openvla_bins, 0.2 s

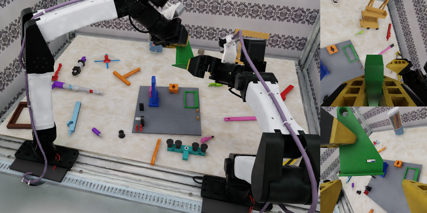R 125 -118 836, -62 -26 74, 75 7 66, 92. L 68 -193 845, 66 32 68, 73 -3 -68, 12. Camera 755, -1 -71 -70

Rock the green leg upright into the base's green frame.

140 125 131 124 144 127 255 129 121 140 136 118 128 0
